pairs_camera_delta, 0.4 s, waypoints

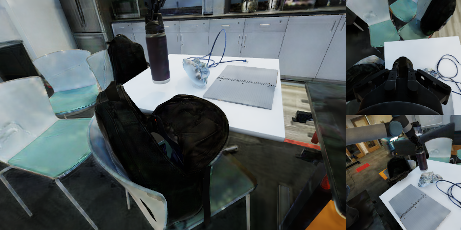R -76 -384 640, -24 67 71, 52 -53 67, 21. Camera 369, -8 -81 -57

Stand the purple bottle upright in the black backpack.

position x=-28 y=+57 z=-153 rotation rx=-2.2 ry=-21.1 rz=-15.4 grip=-21
